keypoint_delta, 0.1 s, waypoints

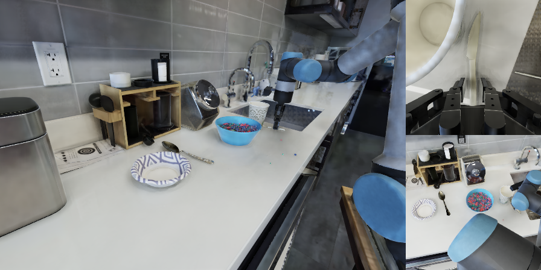R 351 302 835, -1 100 0, 42 0 91, 24. Camera 476, 2 41 91, 100 -5 0

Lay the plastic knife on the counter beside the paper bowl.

R500502501502500502498501494
